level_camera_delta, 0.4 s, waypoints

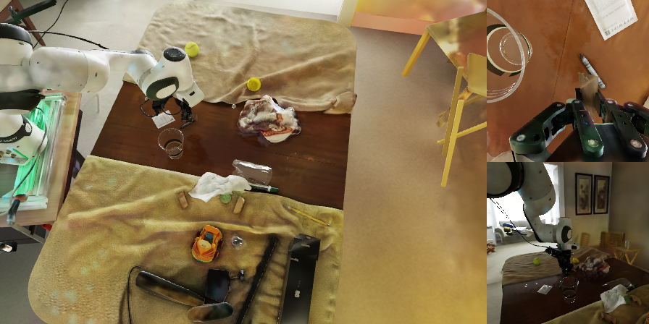R -214 1168 800, 0 100 0, -1 0 100, 22. Camera 1252, 0 89 46, 100 0 0

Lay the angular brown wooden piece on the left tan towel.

R480474631500480500478
